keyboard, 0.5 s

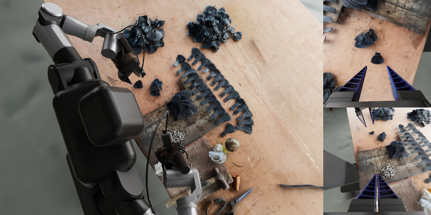R 23 1303 207, -20 75 64, 95 0 31, 6. L -135 1398 544, 32 91 -26, -62 0 -78, 62. Camera 1444, 0 96 27, 100 0 0

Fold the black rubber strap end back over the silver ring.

R> x1 L> a3 r15 w3 i1 j1
